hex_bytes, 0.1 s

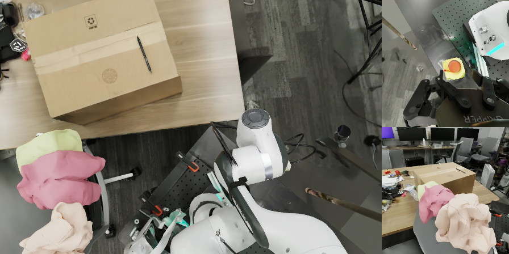R 208 989 -59, 13 90 -41, -95 -1 -32, 68. Camera 1136, 0 100 9, 100 0 0

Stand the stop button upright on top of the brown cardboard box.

8117EE81E80681F804265
